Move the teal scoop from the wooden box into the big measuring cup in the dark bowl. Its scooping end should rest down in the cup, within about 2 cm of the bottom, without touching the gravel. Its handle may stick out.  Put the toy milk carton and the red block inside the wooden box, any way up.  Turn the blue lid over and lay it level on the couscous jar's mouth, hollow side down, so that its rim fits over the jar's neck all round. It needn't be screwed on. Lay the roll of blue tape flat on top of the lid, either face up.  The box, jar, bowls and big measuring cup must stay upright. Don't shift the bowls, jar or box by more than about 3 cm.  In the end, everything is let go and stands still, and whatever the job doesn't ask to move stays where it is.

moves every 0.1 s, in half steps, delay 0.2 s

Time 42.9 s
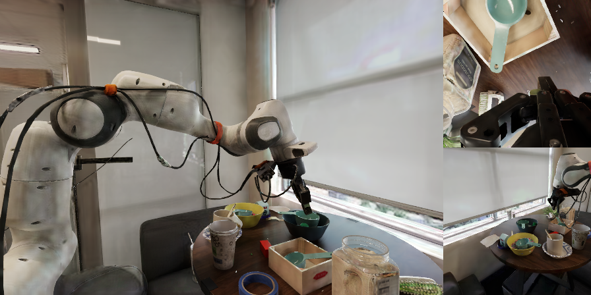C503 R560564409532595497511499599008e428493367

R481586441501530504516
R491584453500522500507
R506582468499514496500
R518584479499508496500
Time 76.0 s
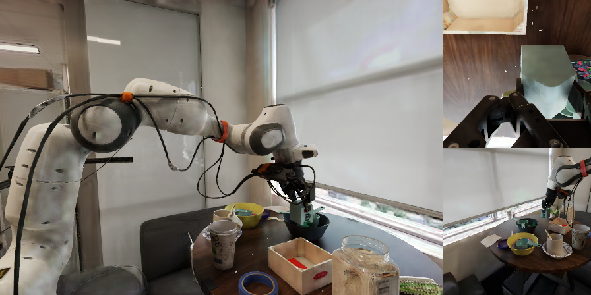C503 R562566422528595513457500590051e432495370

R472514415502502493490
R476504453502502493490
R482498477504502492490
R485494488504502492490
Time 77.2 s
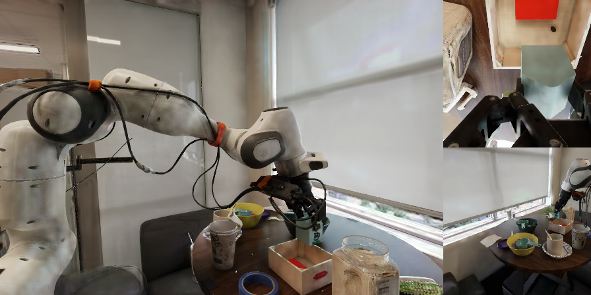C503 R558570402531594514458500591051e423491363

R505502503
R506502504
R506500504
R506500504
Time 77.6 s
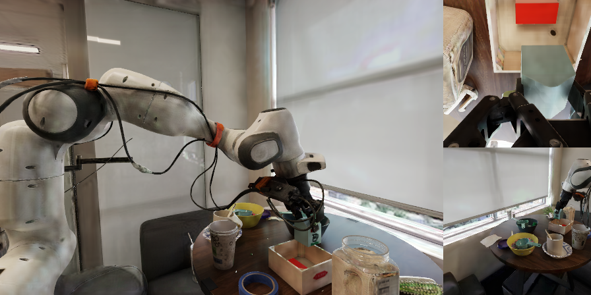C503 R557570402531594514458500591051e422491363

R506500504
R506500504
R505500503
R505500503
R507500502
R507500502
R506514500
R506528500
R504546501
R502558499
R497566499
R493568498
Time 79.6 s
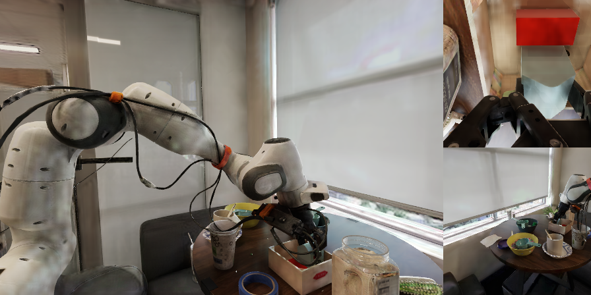C503 R559590402531594514458500591051e429493365

R489502497
R489500497
R491496497
R491494499
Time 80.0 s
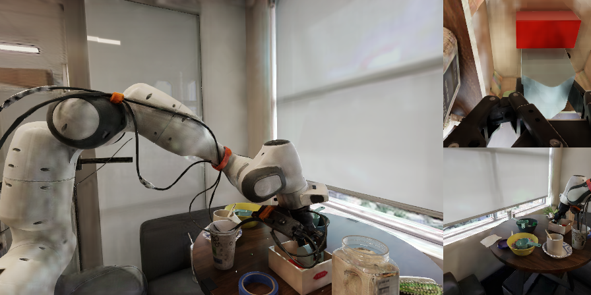C503 R559591402531594514458500591051e429494365

R494494500
R496496499
hold
hold
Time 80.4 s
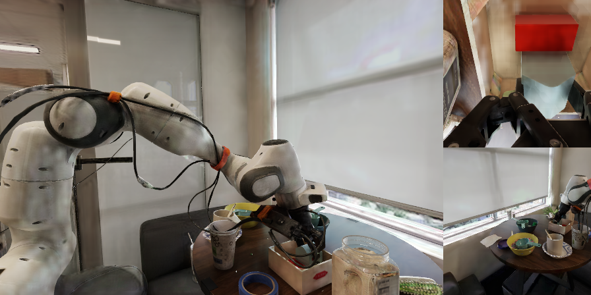C503 R558591402531594514458500591051e428493365

hold
hold
hold
R503502501501500502514
R503502501501500502509
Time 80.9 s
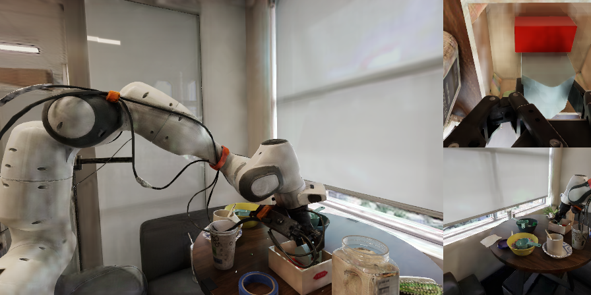C503 R557590402531594514458500591051e428493365

R503502501500500500509
hold
hold
hold
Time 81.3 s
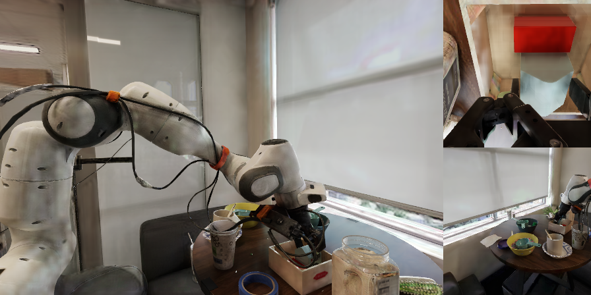C503 R557590402531594514458500591059e428493365

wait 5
R502484499
R502468499
R502426499
R499390498
R490372514
R484368528
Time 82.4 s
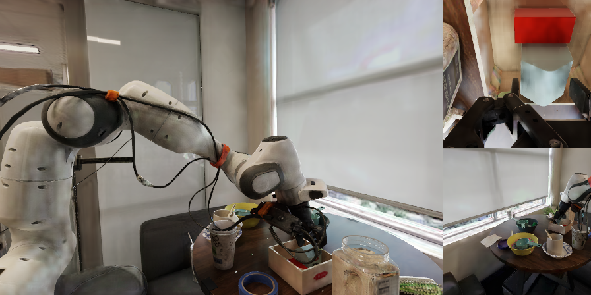C503 R559586402532593515458500591059e427493365

R475406582497500505490
R469444630497502505490
R467476669496502506485
R469492687495502504493
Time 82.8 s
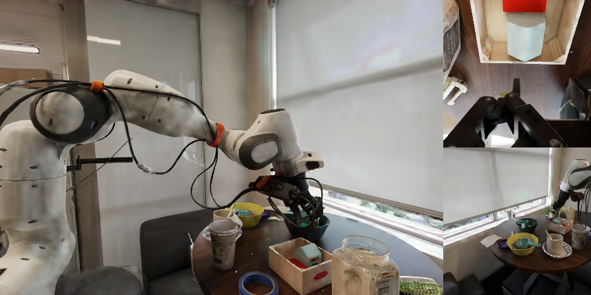C503 R558569409532593517456499590053e423491365

R478498688495502504487
R485498684495504504493
R490498680495504504486
R494496679497506503492
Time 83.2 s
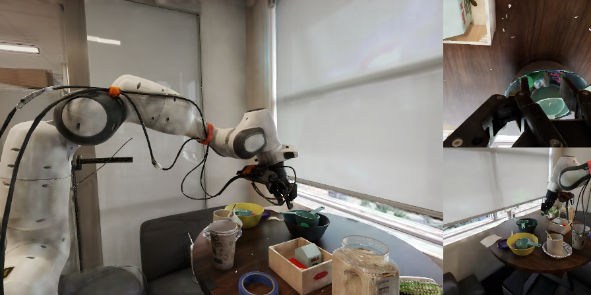C503 R551566439531593518453499588037e425493371

R494502679497504503486
R492508680496502501492
R490522678496500501494
R490534678496498501500
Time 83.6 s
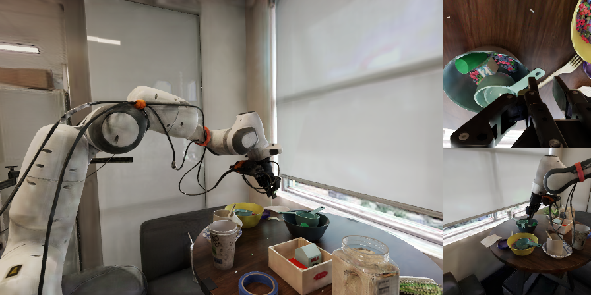C503 R546566467530593519451498587021e432498381

R486548675498494501500
R486560673497492499500
R489562657497492499500
R491560644497494499500
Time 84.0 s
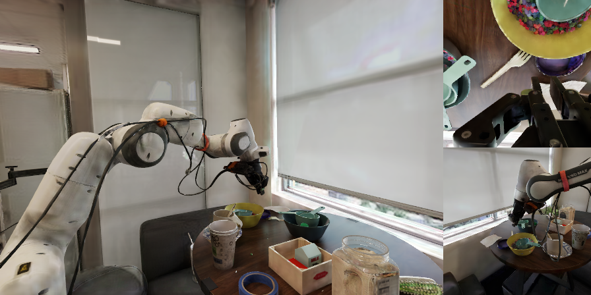C503 R540571495529593521445498584018e438508394

R500544608500498500500
R510528575500500500500
R518510536
R524498509497506499500
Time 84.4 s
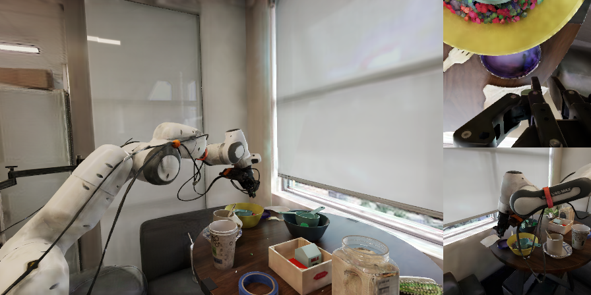C503 R534581517527593523438498579018e442521406

R522492495497508499500
R518492490497508499500
R513494489496508501500
R511496488496506501500
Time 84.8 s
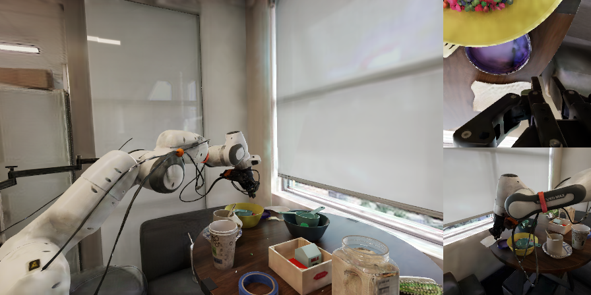C503 R535582521528593524438498578018e444527410

R510498491498506501500
R507500496
R505502496
R503502497
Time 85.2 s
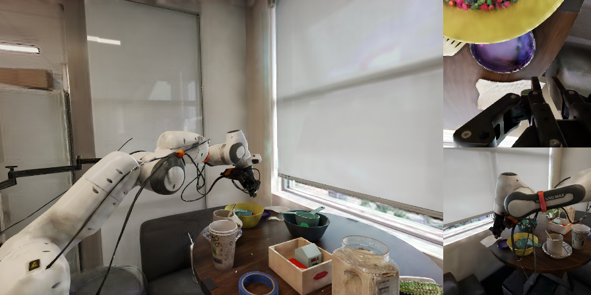C503 R536581520528593522439499579018e444528410

hold
hold
hold
hold
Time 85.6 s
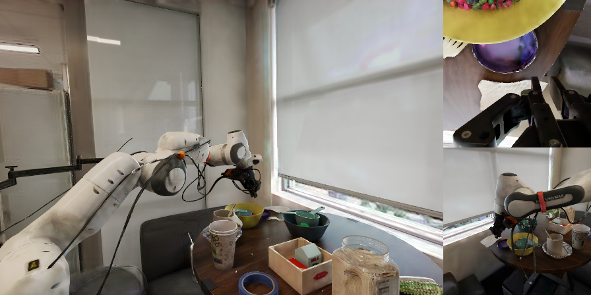C503 R537581520528593522441499580018e445528410

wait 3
R497516499498500501500
R497534499497500503500
R496572499493500504500
R496604499492500507500
R496606501493500504500
R499596503
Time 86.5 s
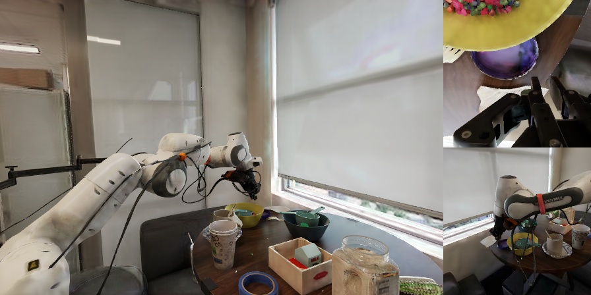C503 R537586520526594521441499580018e445530411

R502558506
R503526508
R502504506
R502496506
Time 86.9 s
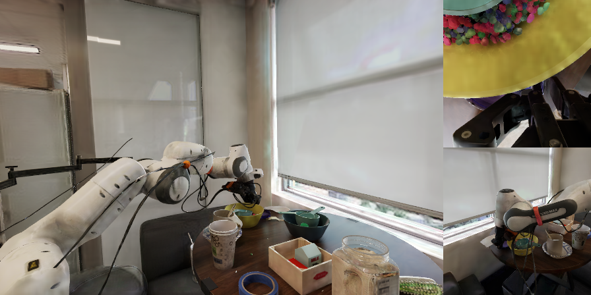C503 R536600519523596517440500580018e447534412

R502496506503500497482
R501496504503500497482
R501498502501500497485
R500500500499500498495
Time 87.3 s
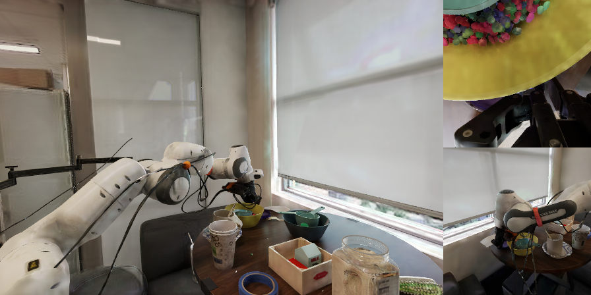C503 R536600520524595518440500580010e447535413

hold
R499500496
R499500496
R499500496
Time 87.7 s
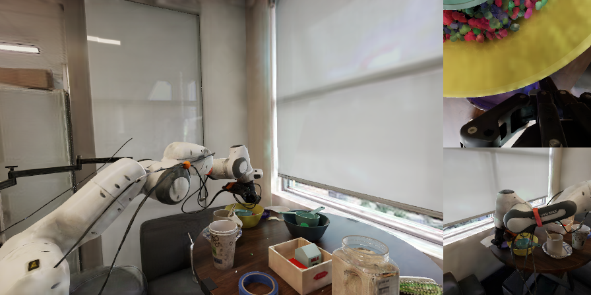C503 R537600520525595518440500580003e447535413

R499500496
hold
hold
hold
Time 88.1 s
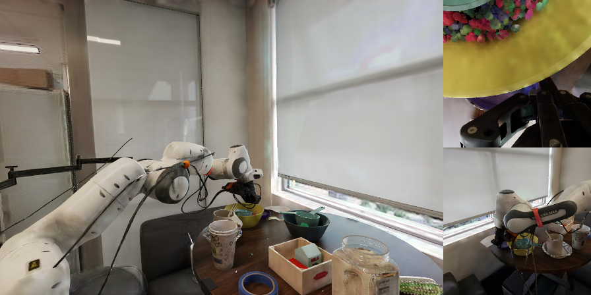C503 R537600520525595518440501580003e447534413

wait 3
R497488505502500499497
R497474509
R497446516507500496497
R497422522509500495497
R498390520517500488497
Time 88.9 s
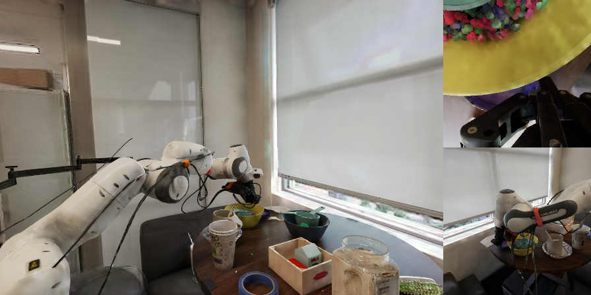C503 R537599520526595518440501580003e446533412

R499368517523500482497
R500356506529502478497
R497356492529502478497
R511380437518518485497
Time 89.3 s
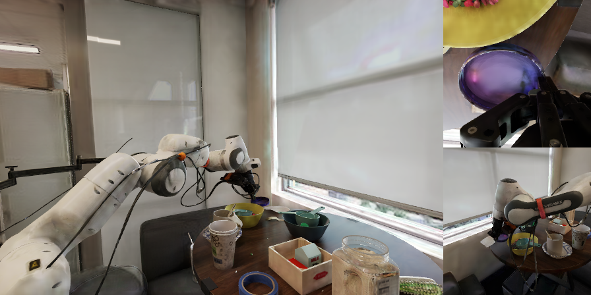C503 R537583524532591527440497580003e444527410

R526406388508532497497
R543432343498546507497
R552444320494554513497
R551452310491558518497
